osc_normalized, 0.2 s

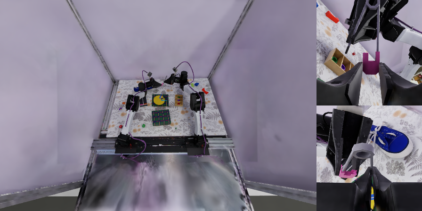R 568 -44 175, 34 94 -6, 79 -32 -53, 2. L 531 1 172, 13 -95 27, -56 15 81, 24. Camera -169 10 958, 50 2 -86, 0 -100 -2

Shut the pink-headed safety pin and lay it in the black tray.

[-0.003, 0.000, 0.020, 0.002, -0.010, 0.006, 1.00, 0.000, 0.000, 0.000, 0.000, 0.004, 0.001, 1.00]
